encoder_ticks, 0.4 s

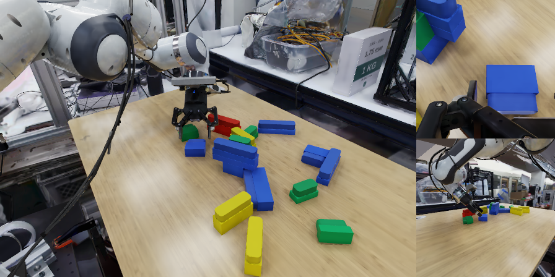R joints 22 64 12 -55 -26 75 -18, 553 205 44, -45 -56 -70, -79 62 1, 88. Camera 233 -405 494, 43 71 -55, 83 -55 -6
2294,2771,2190,1423,1749,2898,1846,88

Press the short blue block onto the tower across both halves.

2276,2749,2192,1342,1745,2961,1862,88
